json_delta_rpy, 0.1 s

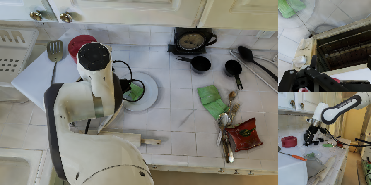R 624 163 221, 33 19 -93, -49 87 1, 87. Camera 261 16 887, 41 -3 -91, -8 -100 -1

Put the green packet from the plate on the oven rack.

{"arm": {"position": {"x": 0.7, "y": -10.0, "z": -5.2}, "rotation": {"roll": 0.6, "pitch": -0.9, "yaw": 1.3}}}
